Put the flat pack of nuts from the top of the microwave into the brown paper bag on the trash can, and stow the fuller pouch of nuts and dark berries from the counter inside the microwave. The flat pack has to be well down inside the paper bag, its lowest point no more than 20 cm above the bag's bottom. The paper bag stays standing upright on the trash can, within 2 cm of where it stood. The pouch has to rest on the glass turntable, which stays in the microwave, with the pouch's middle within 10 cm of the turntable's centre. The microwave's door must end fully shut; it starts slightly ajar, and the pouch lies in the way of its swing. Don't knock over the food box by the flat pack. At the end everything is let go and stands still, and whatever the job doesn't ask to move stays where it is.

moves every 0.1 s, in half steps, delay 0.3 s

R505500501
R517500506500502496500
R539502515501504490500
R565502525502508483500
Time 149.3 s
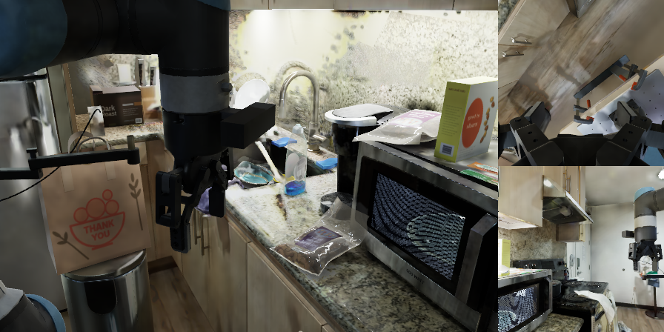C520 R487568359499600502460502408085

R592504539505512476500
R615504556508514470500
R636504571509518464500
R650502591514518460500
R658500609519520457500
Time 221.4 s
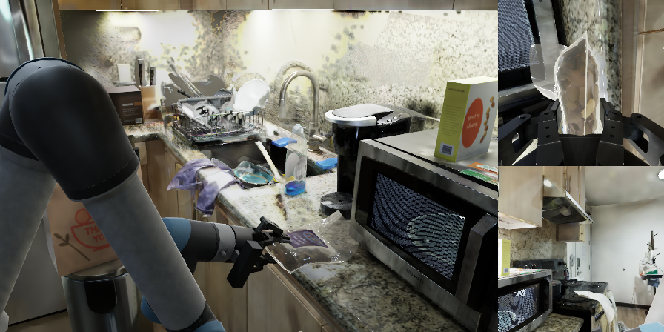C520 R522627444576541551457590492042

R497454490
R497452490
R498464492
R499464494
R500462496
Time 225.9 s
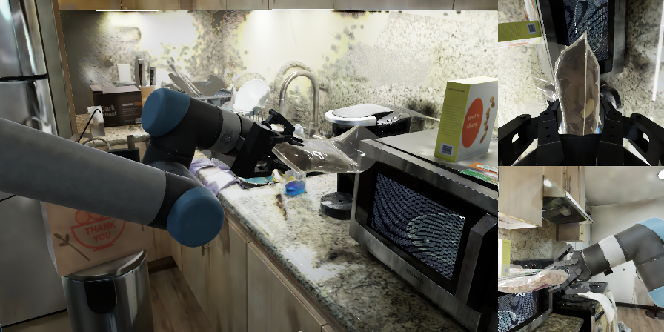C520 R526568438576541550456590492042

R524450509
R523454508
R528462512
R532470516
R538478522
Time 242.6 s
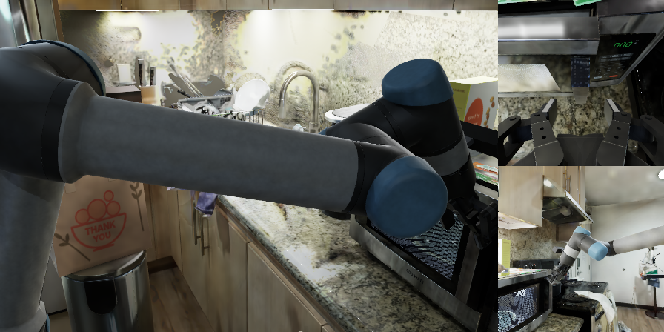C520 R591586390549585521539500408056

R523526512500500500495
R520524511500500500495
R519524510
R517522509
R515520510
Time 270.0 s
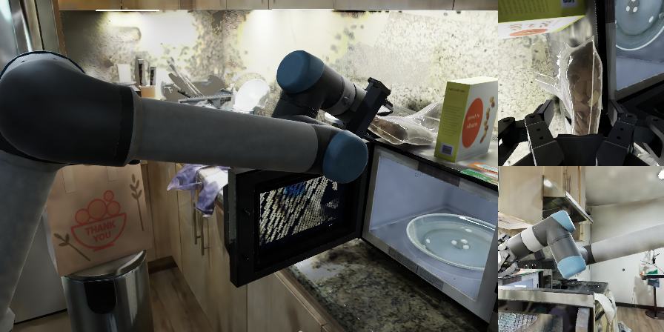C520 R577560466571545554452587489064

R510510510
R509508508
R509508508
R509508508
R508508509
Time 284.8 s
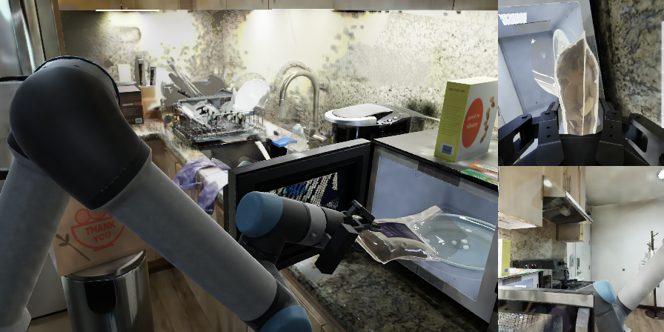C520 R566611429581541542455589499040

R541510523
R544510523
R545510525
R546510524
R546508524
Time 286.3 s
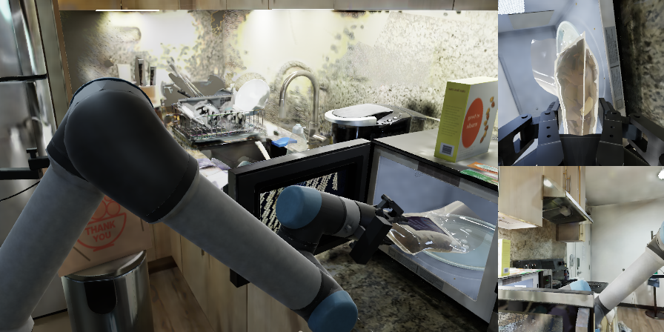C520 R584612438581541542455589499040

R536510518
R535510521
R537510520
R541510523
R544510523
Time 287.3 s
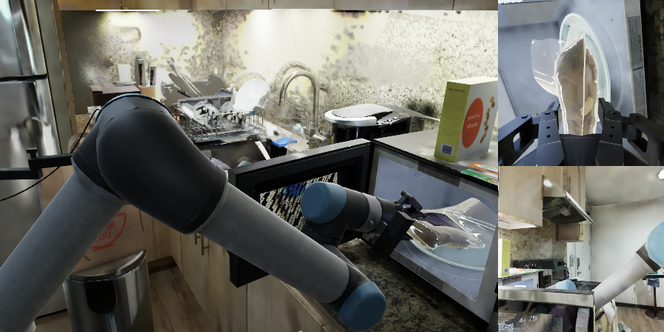C520 R596613444581541542455589499040

R532514519
R528518516
R528520516
R527522514
R524522514
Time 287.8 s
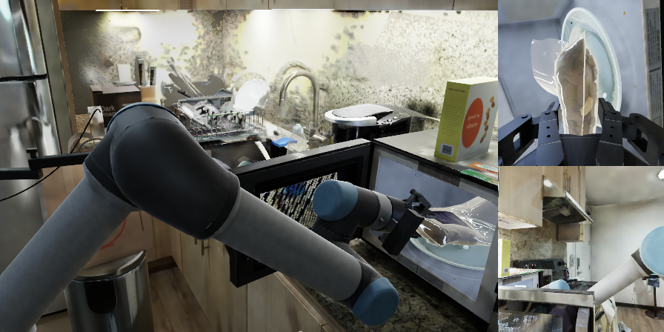C520 R602613447581541542455589499040

R524522514
R521520513
R519520512
R518518511
R515518510
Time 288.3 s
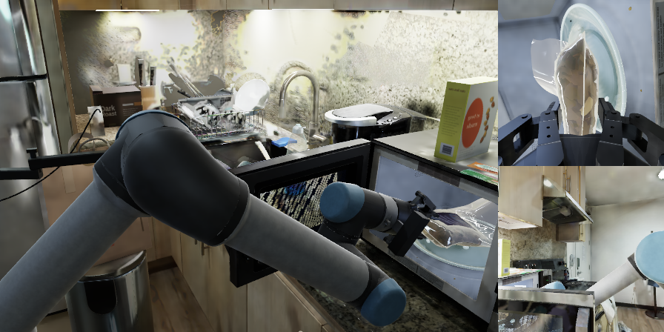C520 R605615448581541542455589499040

R514516508
R512516509
R511514507
R511514507
R509514508
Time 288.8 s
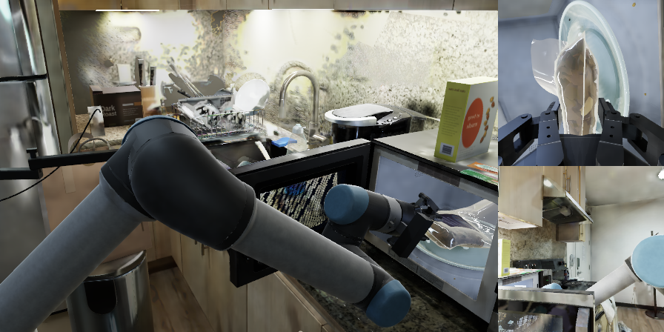C520 R607617450581541542455589499040

R508514507
R508514507
R508512507
R508512507
R508512507
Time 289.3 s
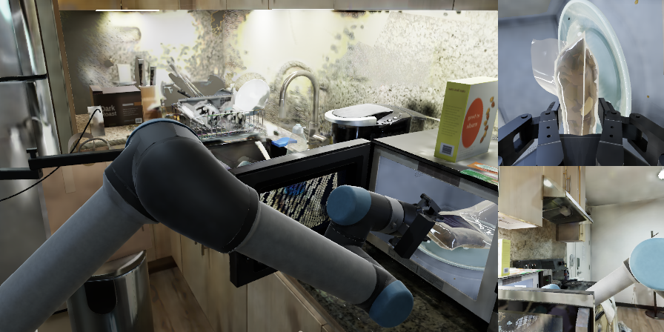C520 R609618450581541542455589499040

R508512507
R508514507
R507514505
R507514505
R506512506
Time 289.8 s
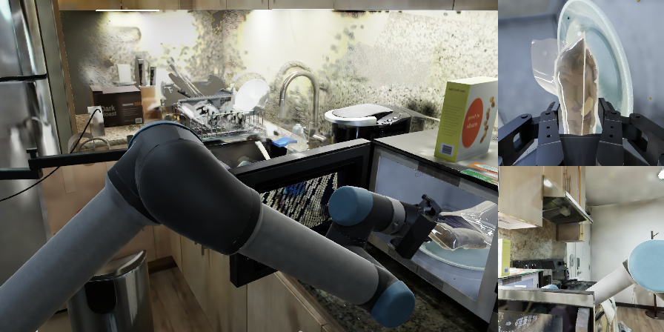C520 R610618451581541542455589499040

R505510504
R505510504
R502510503
R502508503
R502508503
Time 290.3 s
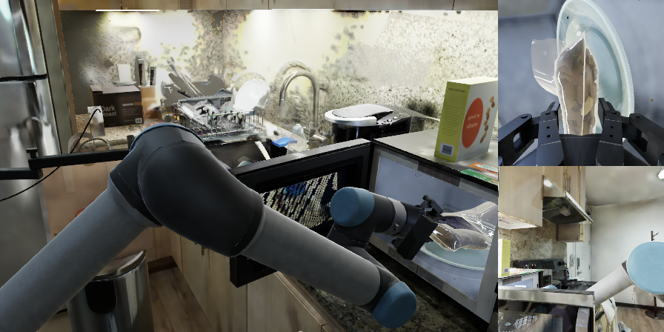C520 R611619451581541542455589499040

R501506502
hold
hold
hold
hold
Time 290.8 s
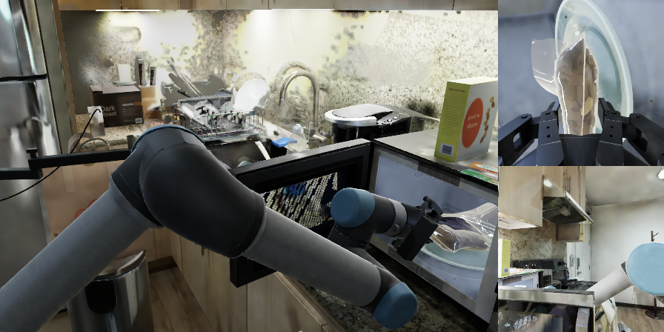C520 R611620452581542542455589499040

hold
R500500500500500500519
R500500500500500500519
R500500500500500500519
R500500500500500500519
R500500500500500500516
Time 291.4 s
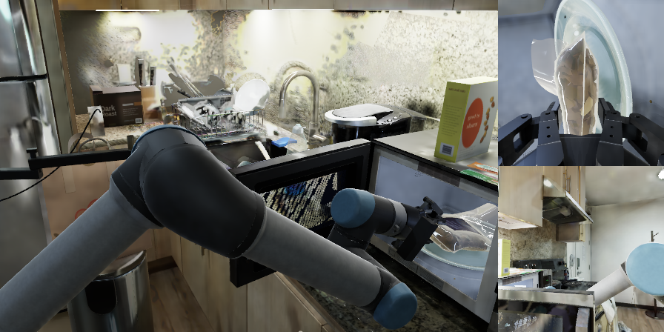C520 R611620452581542542455589499040

R500500500
R500500500500500500500
hold
hold
hold
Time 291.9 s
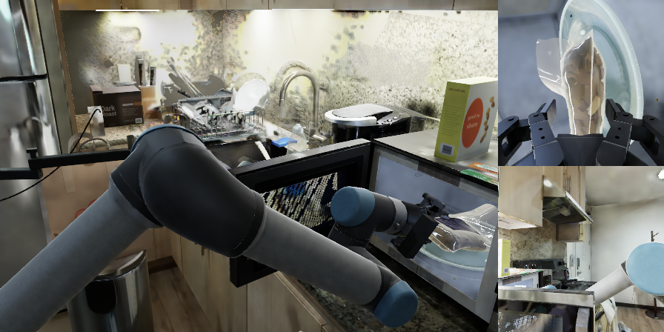C520 R611618452581540542456590499059

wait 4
R490496494
R480492489
R470488485
R464484482
R462480478
R459476477
R458476476
R458476476
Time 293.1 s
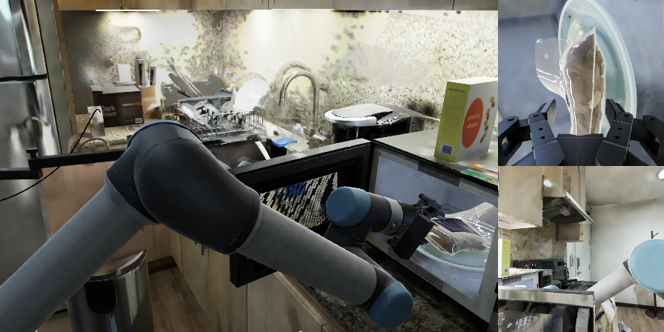C520 R608618451581541542455590499059

R467480480
R469478479
R469476479497500499500
R466474478
R464472477496498500500
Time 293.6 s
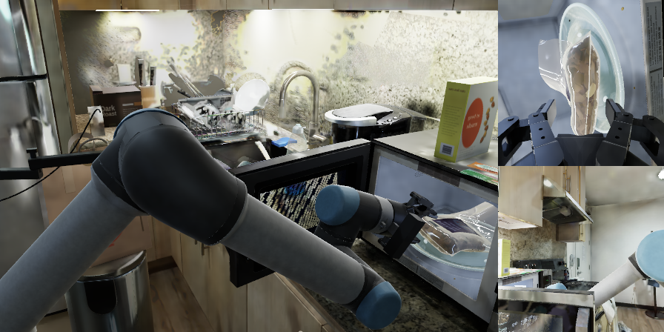C520 R602616448581541542455590499059

R463470475
R463470475494498501500
R461470476
R460472475
R470478480
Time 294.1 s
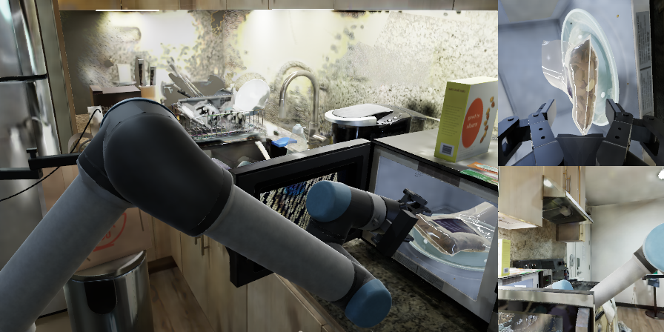C520 R597613445581541542455589498059

R470476480494498501500
R470474480492498502500
R469472479490496503500
R466468478490496503500
R465468476489496504500
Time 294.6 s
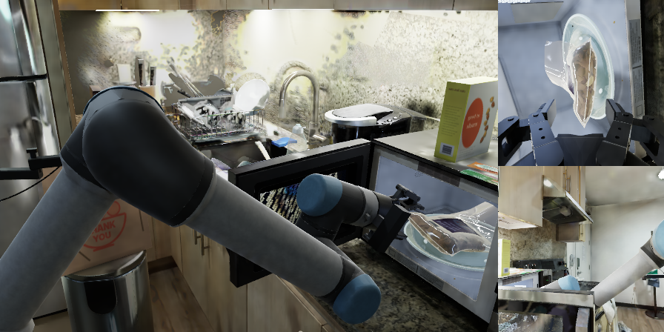C520 R592610442580543542455589495059

R465468476489496504500
R464468477489496504500
R464466477489496504500
R473474481492498502500
R473472481492498502495
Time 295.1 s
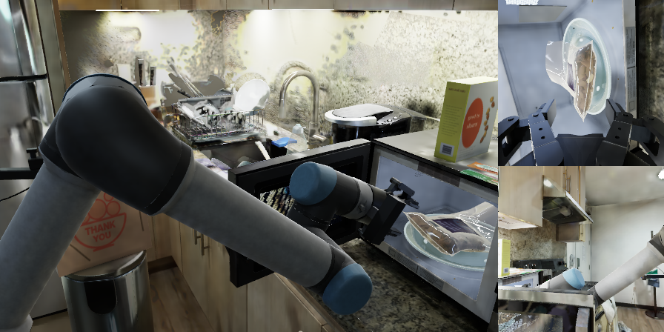C520 R587606439578547541453588490059

R471470482490498503495
R470468480490496503495
R468466481488496503490
R467464480488496503500
R466464481488496503500
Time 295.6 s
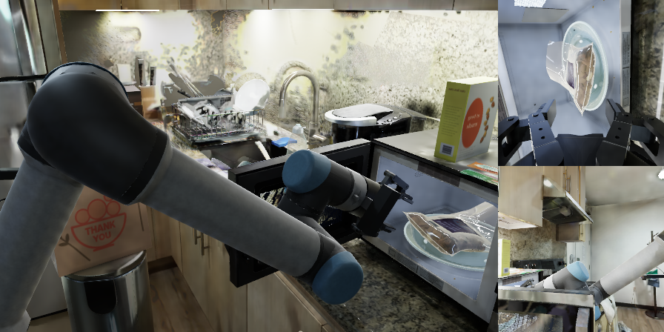C520 R583602437577550540452586485057

R466464481489496504500
R466464481489496504505
R474470483490498503505
R476468486490498503490
R477466488490496503490
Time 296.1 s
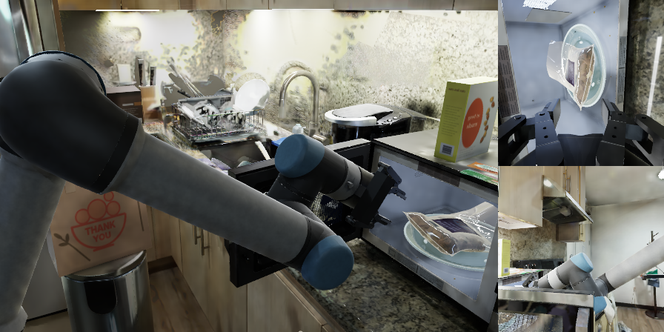C520 R578597435575554539451584479049

R475462489489496504485
R473460493489496504485
R473456493486496504500
R471454494486496504500
R471452494488496503500
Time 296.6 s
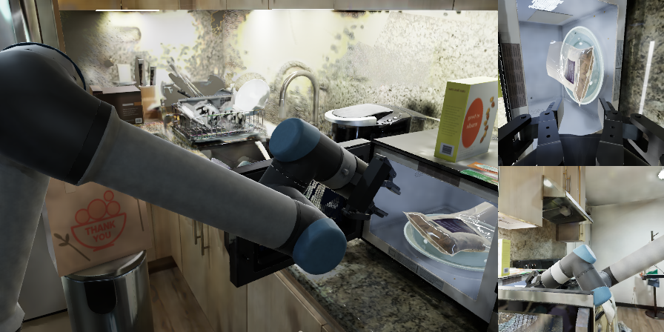C520 R574593433573557537449582474040

R471450494488494503500
R478460494490496503500
R479458496490496503481
R480458498489496502481
R481454499489496502481
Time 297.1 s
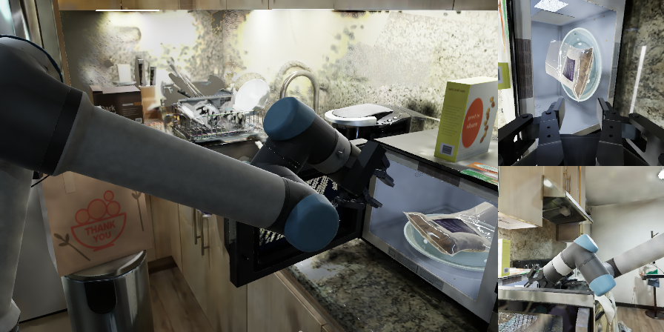C520 R570587432571561535448579467039

R479450500488496503490
R478448501488496503494
R477448500488494503500
R477446500488494503500
R477446500488494503500
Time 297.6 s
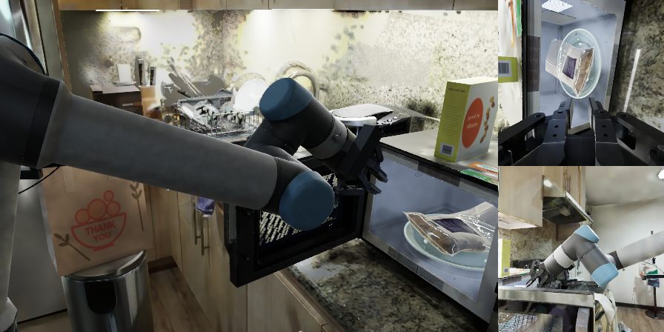C520 R567582432569564533447576462020

R481456499492496502500
R481456499490496503480
R481456499490496503480
R479454500490496503480
R478450499488496503490
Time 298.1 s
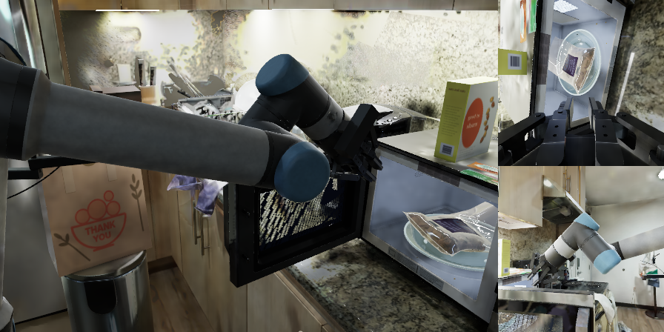C520 R564575432567568530447572456020

R477448500488496503493
R477448500488496503500
R477446500488494503500
R477446500488494503500
R481456499490496503499
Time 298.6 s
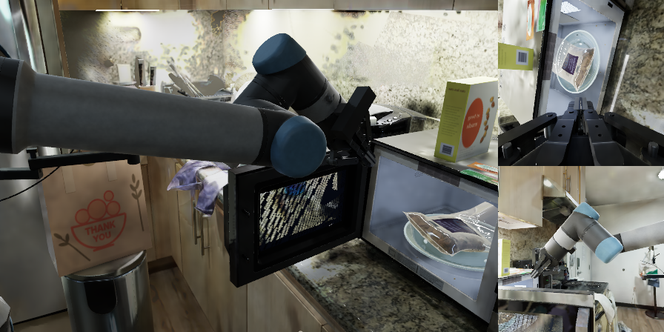C520 R561570432565571528446569451001

R486468499494498501499
R490478499
R495484499
R495488499
R497490499
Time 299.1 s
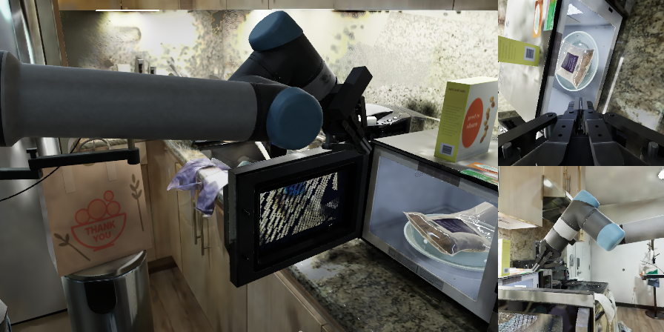C520 R559564432563573525446565446001

R497492499
R497494499
hold
hold
hold
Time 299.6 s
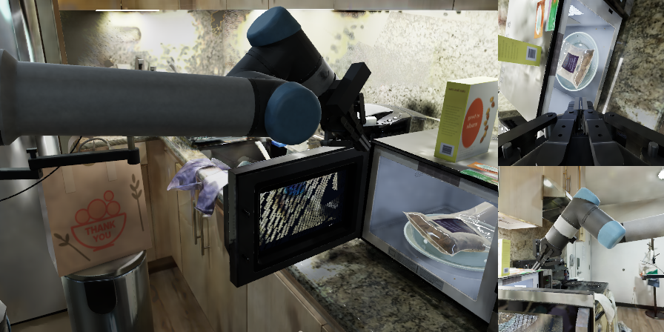C520 R558563432563573525446565446001

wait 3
R499504505498498501499
R487510521491498505499
R468518544482496513499
R445526569470494520499
R418532589457490525499
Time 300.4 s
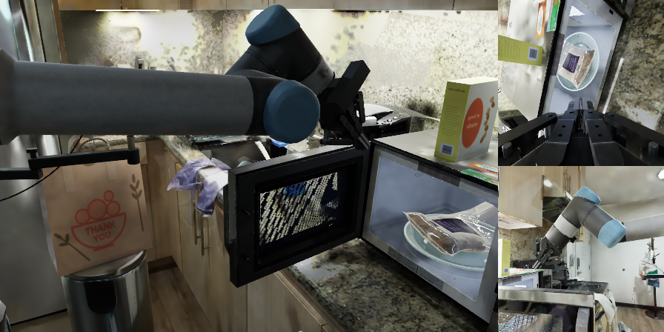C520 R558562432563573525447565446001

R392532604444488528499
R368526611434484526499
R351518610426480524499
R341506601423476519499
R341494589425474514499
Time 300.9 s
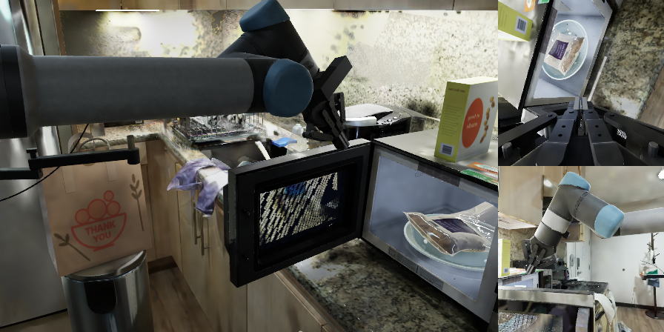C520 R548565442555582514443549434001

R352486576429474509499
R374482561440476505499
R405484543455482503499
R438490529470488501499
R465496516482494501499
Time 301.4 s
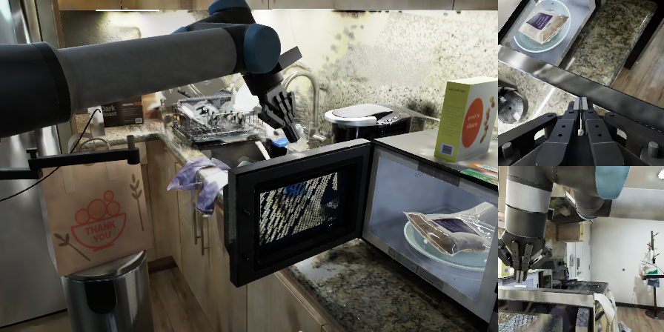C520 R525565457547587487449515415001

R483500510491496501499
R494502506
R498504504
R499504503
R501504502
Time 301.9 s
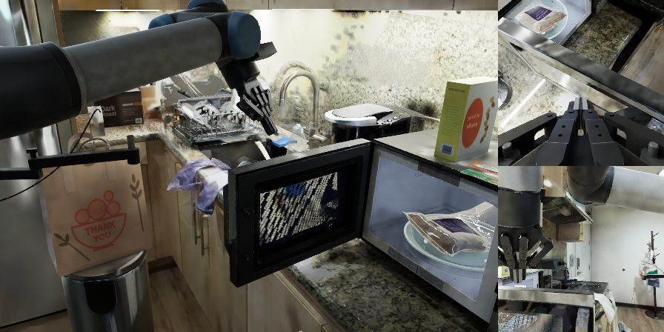C520 R516563461547585477455501411001

R501504502
hold
hold
hold
hold
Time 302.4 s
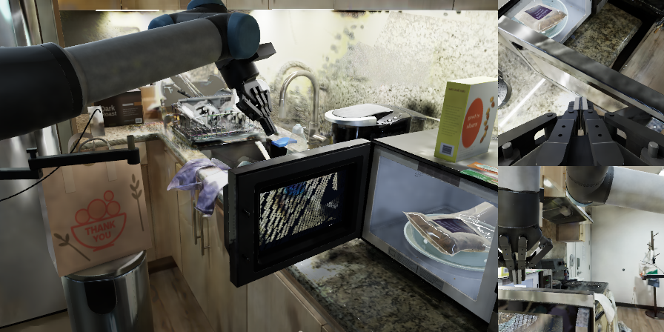C520 R516564461547585477455500411001

hold
R502510496
R505522493
R507532489
R507538484
R508542482
R510542481
R510544481
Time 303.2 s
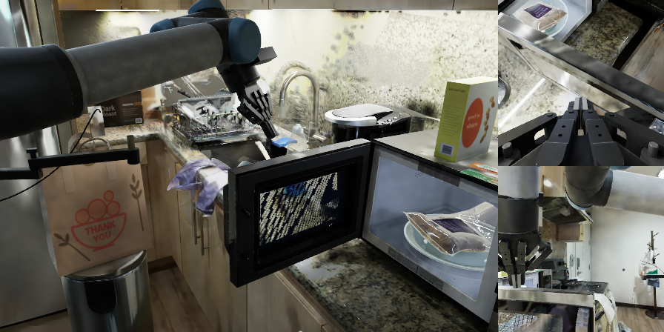C520 R516566461547585476455500411001

R508536482
R508536482
R509536479
R510538478
R511538475
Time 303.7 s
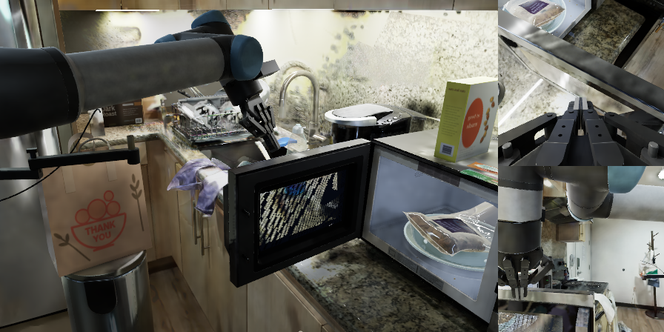C520 R518573459547585476455500410001

R511540475
R511540475500498500499
R510540473
R509532479
R509524472500496500499
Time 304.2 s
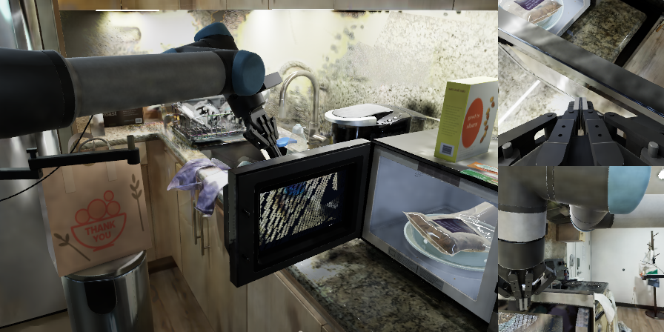C520 R519579457547585476455500410001

R513516467500494500499
R515510459500492500499
R518506455500492500499
R519504452500490500499
R519504452500490500499
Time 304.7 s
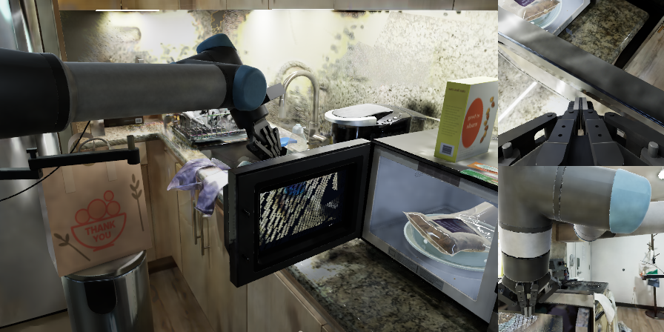C520 R521584453548585477457500410001

R519504452500490500499
R515504459502492499499
R517502458502490499499
R517500458502490499499
R521498456500488500499
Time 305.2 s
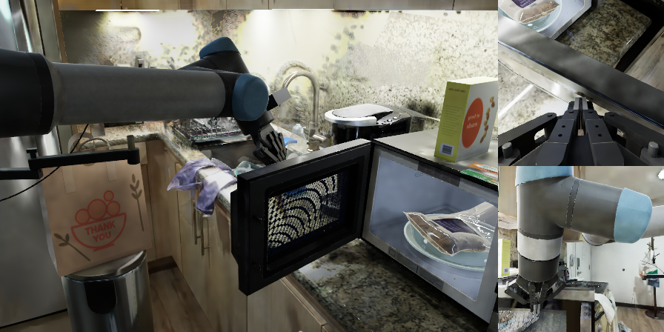C520 R524585447549585479462499408001

R521498453500488500499
R521498453500486500499
R521498453500486500499
R521498453500486500499
R520498458500488500499
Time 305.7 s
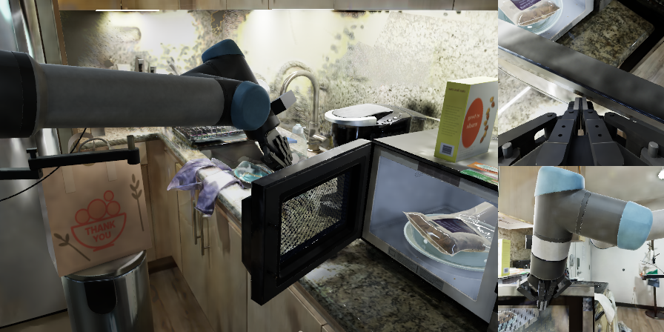C520 R527585441550585483467500405001

R521498460500488500499
R524498461500488500499
R526498462500488500499
R528498461502488499499
R530498460502486499499
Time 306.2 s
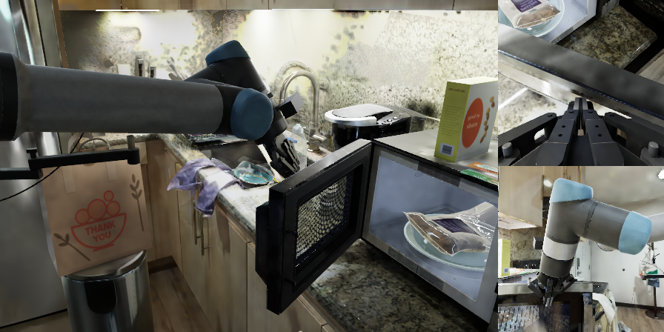C520 R530585435551585486474500403001

R529498458502486499499
R531498457500486500499
R525498463500488500499
R527498463500488500499
R529498467500488500499
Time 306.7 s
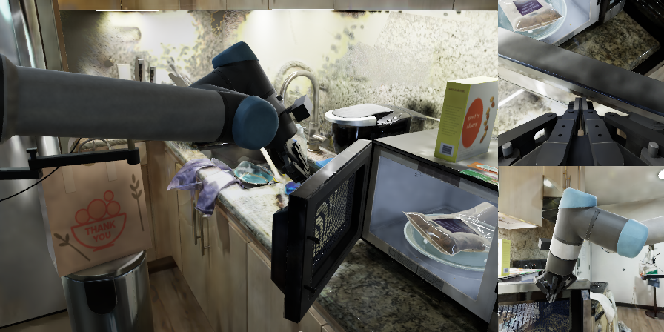C520 R535585430552585490481500402001

R531498466500488500499
R534498467500488500499
R536498466500488500499
R536498466500488500499
R537498465500488500499
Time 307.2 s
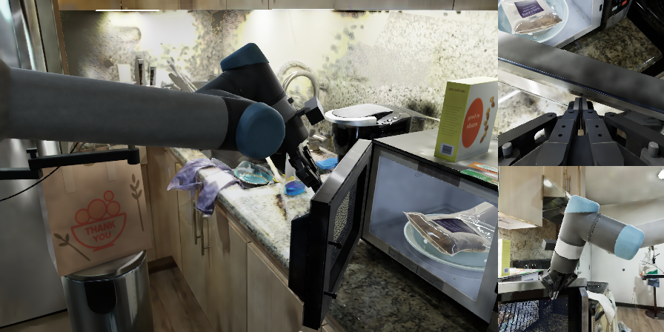C520 R540585425553585493488500401001

R530498469500488500499
R531500470500488500499
R532500472500488500499
R537500472502488499499
R540500472502488499499
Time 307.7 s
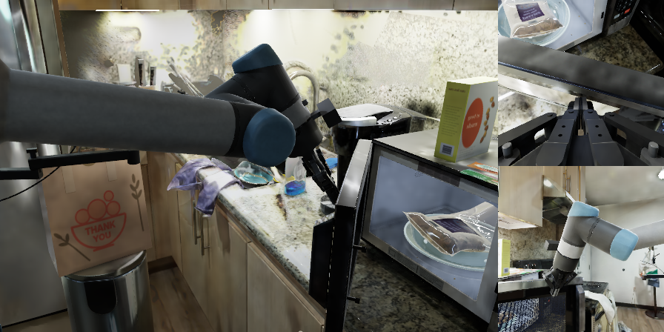C520 R545585420553585497494500400001

R541502471500488500499
R541502471500488500499
R542502473500488500499
R537500476500490500499
R539500480500490500499
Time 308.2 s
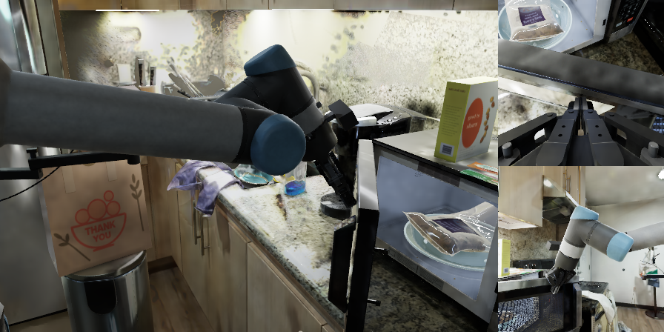C520 R550585416553585500501500400001

R542500480500488500499
R545500481500488500499
R546498480500488500499
R547498482500488500499
R547498482500488500499
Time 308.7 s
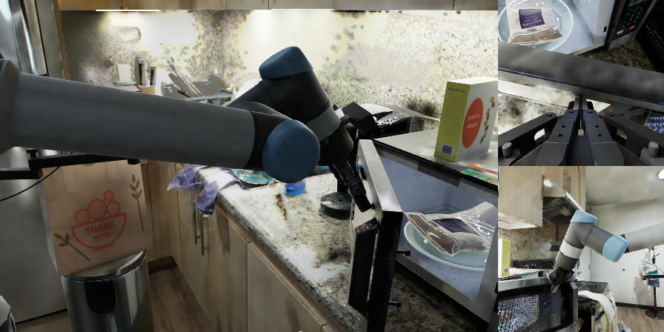C520 R556585413553585503507500400001

R547498482502488499499
R541500483502490499499
R542500485502490499499
R543500487500490500499
R546498487500488500499
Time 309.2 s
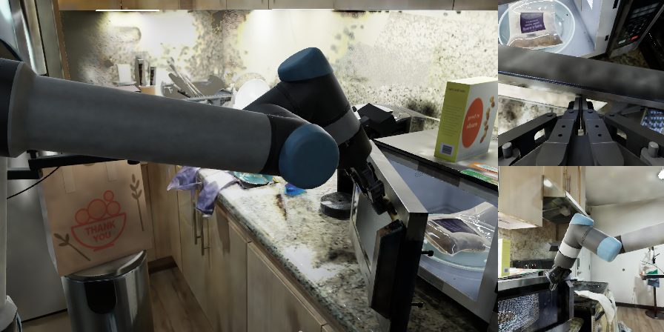C520 R563585411552585507513500401001

R549498488500488500499
R549498488500488500499
R549500488500488500499
R550500487500488500499
R542500489500490500499
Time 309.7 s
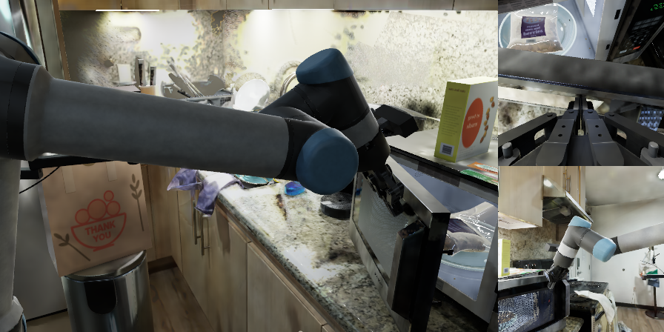C520 R570585409552585510519500402001

R543500491500490500499
R544500493501490502499
R545500495501488502499
R548500495501488502499
R549500497500488500499
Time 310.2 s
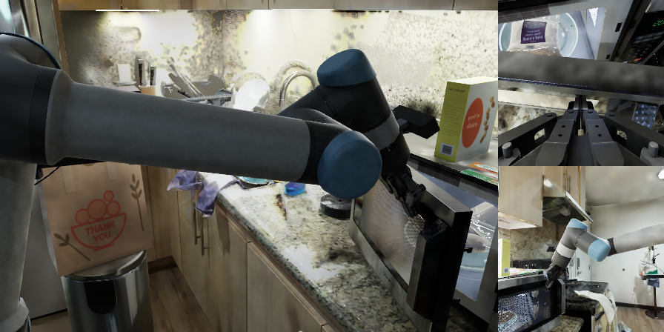C520 R576585408552585513525500403001

R551500496500488500499
R551500496500488500499
R544500496500490500499
R543500498500490500499
R541500499500490500499
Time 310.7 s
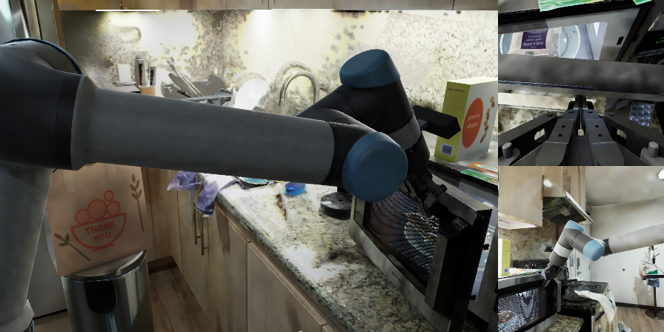C520 R583585408550585516531500405001

R539502500500492500499
R538502501500492500499
R535502501500492500499
R532500500500492500499
R529500502500494500499
